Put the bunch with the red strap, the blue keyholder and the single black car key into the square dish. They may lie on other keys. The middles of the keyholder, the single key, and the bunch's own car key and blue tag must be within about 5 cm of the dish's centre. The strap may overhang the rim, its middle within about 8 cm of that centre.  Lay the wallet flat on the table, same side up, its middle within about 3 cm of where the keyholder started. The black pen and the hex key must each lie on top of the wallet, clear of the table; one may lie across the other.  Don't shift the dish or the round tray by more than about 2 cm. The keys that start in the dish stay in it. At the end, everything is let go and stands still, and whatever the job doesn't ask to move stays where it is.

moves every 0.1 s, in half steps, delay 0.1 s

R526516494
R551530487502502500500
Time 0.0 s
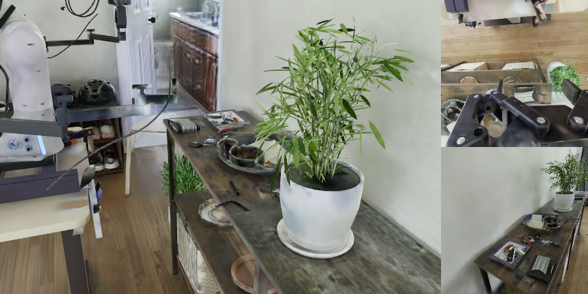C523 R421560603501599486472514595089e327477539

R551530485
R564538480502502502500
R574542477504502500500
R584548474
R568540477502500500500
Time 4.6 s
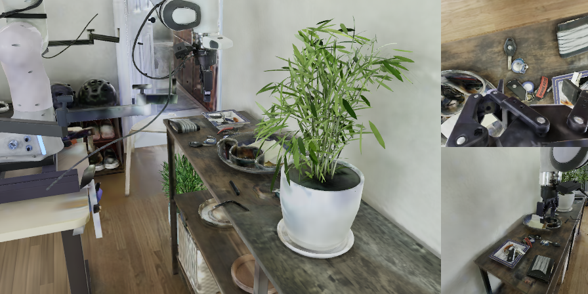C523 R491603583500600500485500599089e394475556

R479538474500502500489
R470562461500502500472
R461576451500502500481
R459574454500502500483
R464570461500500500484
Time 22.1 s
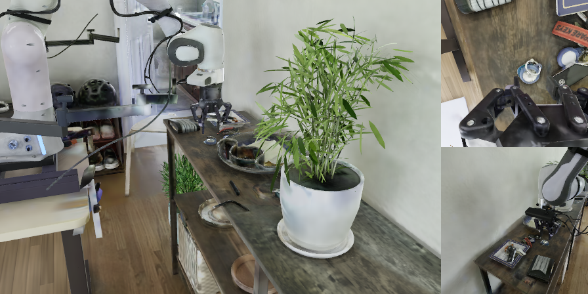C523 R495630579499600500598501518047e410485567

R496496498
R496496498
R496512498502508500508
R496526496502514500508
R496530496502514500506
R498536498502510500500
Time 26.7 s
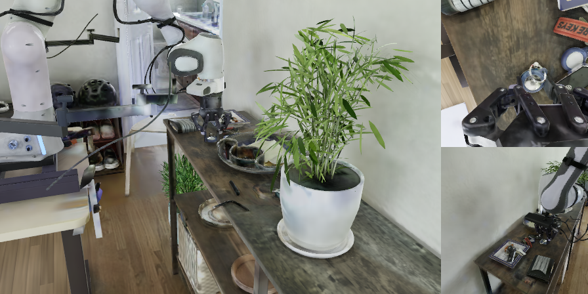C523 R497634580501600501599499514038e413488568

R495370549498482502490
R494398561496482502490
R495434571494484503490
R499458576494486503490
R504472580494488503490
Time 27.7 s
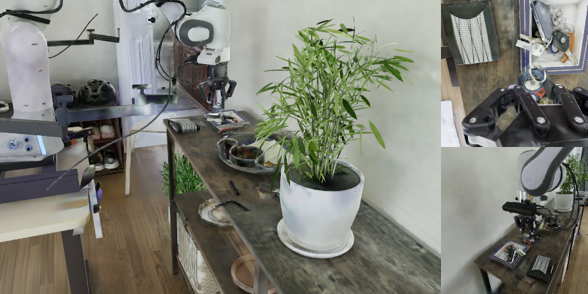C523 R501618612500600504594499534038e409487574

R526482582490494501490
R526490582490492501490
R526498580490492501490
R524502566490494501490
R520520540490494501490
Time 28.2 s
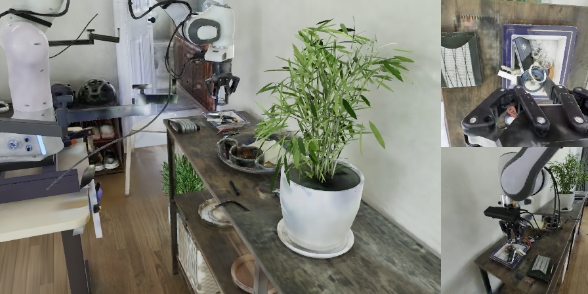C523 R504620629499600504591499541038e413494580

R516528521490496499490
R512526503490496499490
R514520501492498499490
R516512504494498497490
R517504506493500495490
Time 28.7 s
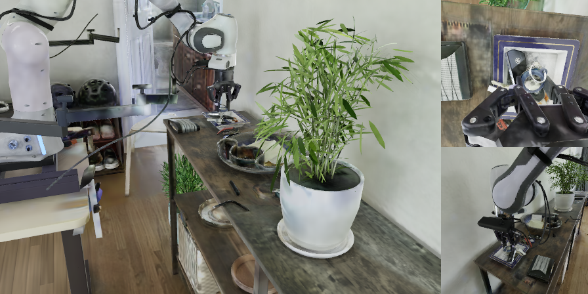C523 R506629633497600502590501543038e417500584

R515496505493500495490
R512492503494500497490
R512492503494500497490
R510494501494500497490
R510496501494500497490
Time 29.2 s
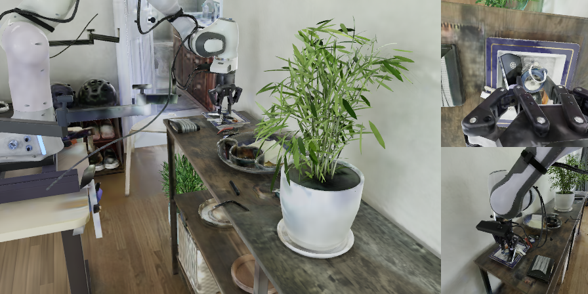C523 R507632635498600503590501544038e419503586

R508498501494502497490
R508496497494502497490
R506494495494502497490
R503494494494502497490
R503494494494502497490
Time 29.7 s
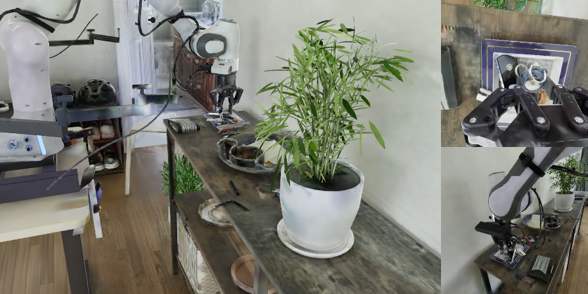C523 R508633636498600503590500544038e420504586

R501490494494502497490
R501490494494502497514
R501490494494502497509
R501490494496502498509
R501490494
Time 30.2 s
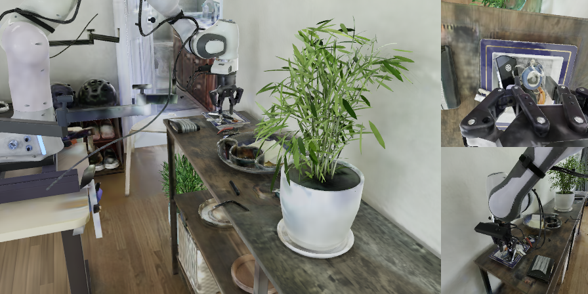C523 R508633636499600501590500544047e420505587

R499492494
R499492494
R498492496
R498492498
R496492498
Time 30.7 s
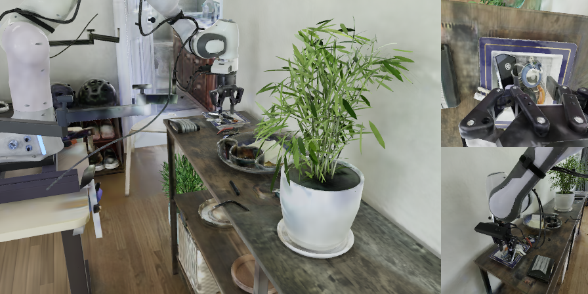C523 R509633635500600500590500543047e420505587

R496492498
R496494498
R496496498
R496498498
hold
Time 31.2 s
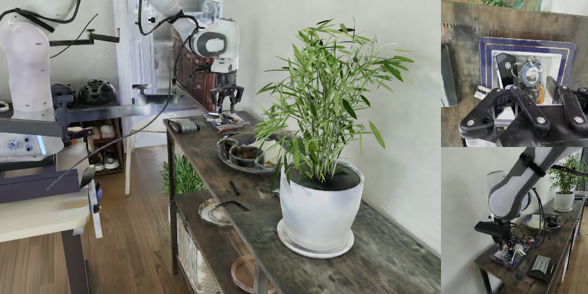C523 R509631635500600500590500543047e419504587

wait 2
R498478498500494500500
R498454498500488500500
R497438492500474500500
R497430486500462500500
R495440470500454500495
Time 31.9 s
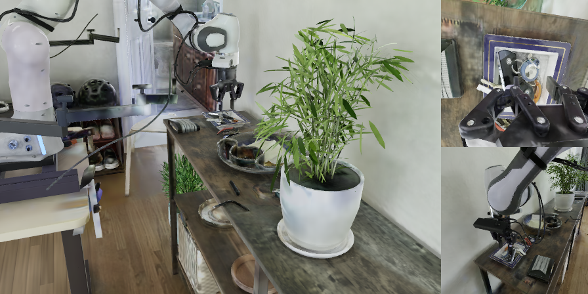C523 R509624635500600499586501551047e418501585

R494452456502450502495
R492470438502448502494
R491482427502446502500
R490492419502446502500
R490496419504446502500
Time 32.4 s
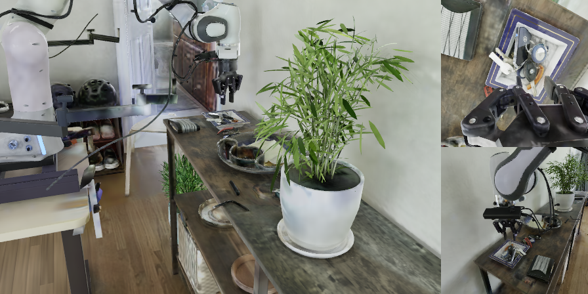C523 R509618624499600498567502574040e416495579

R490498421504446500500
R494498420506446497500
R495502424506446497494
R496504432506450497494
R497506450506460495495
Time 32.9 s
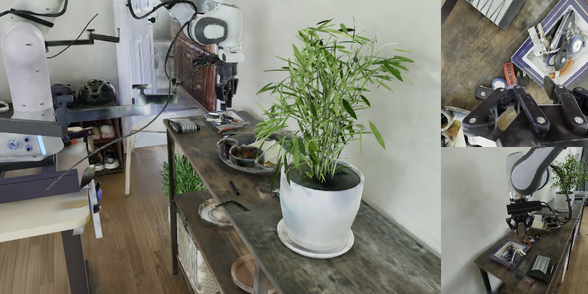C523 R508618608497600498541503591034e415491571

R499512464506462495500
R500516474506464495500
R502518480506466495500
R505514485504474496500
R507514491504476496500
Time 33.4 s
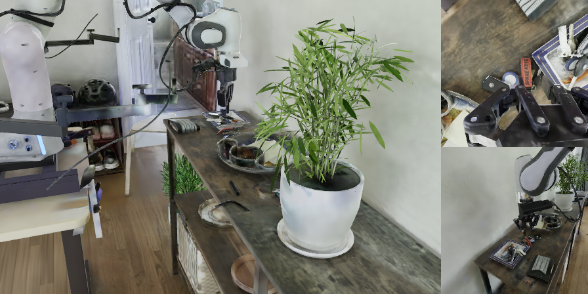C523 R507621601497600498523503597034e415490568

R508516497504478496500
R510520501506478495500
R510524501506478495500
R512526501505480493500
R514524503505484493500
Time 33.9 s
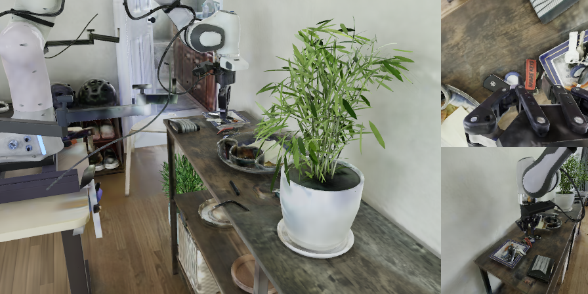C523 R506622599497600498513503599034e415490567

R515520505504488496500
R517516506504492496500
R517512508504494496500
R517512508506494495500
R519512508506494495500
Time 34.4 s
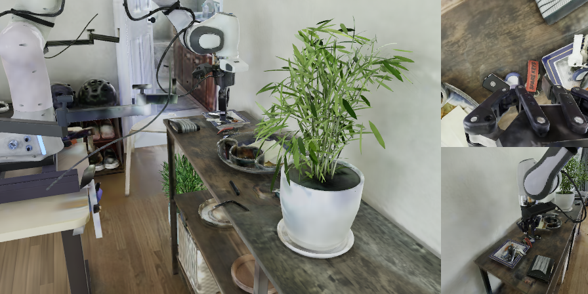C523 R506624599498600498510502600034e416490567

R515512505504496496500
R512508503
R508504503
R506500503
R504498504
